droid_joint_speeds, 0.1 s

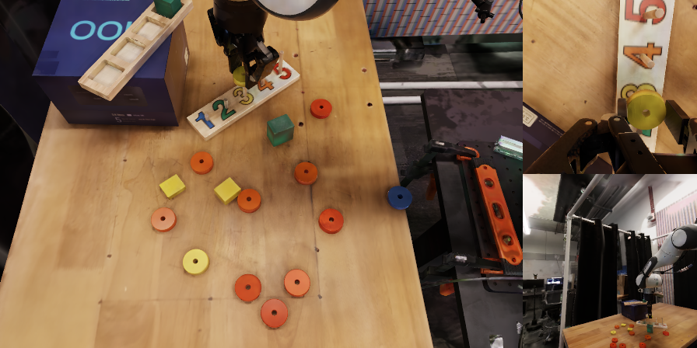R joints 5 19 -15 -114 7 133 -59, 597 -97 66, 0 0 -100, -71 71 0, 36. Camera 530 328 552, 4 -45 -89, -100 -9 0

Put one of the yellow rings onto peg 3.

[0.00, 0.04, 0.01, -0.01, 0.02, 0.05, -0.01, 1.00]
